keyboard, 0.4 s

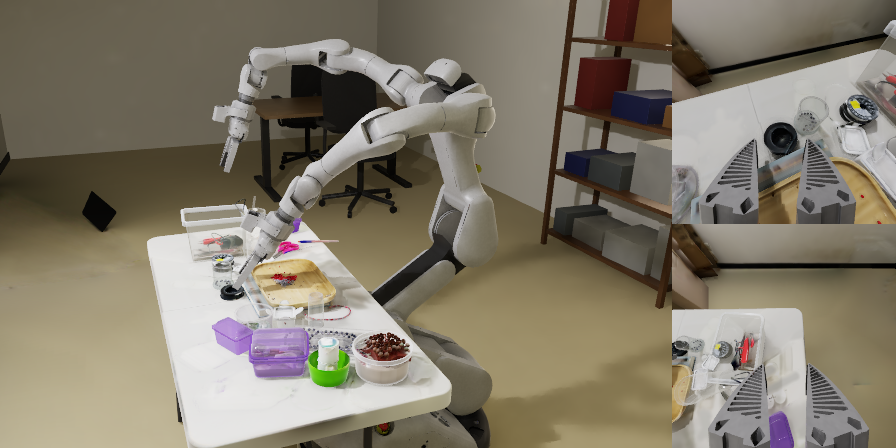R -402 578 2205, -33 94 -11, -34 -1 94, 71. L -289 799 1714, -57 82 3, 4 -1 100, 86. Camera 856, 0 34 94, 100 0 0

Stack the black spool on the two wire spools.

L> a2 f4 k1 e1
